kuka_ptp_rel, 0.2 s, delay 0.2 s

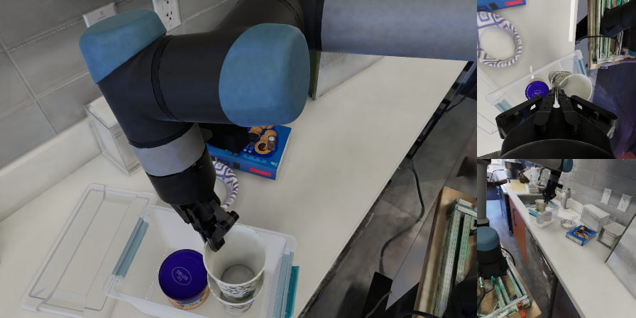R joints -155 -77 86 -82 -85 106, 400 354 183, -29 -3 -96, -95 -12 30, 7. Camera 223 471 607, 46 -44 -77, -69 -72 0

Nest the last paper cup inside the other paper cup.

PTP_REL {A1 0.17, A2 -0.25, A3 1.89, A4 -2.47, A5 -0.37, A6 0.26}
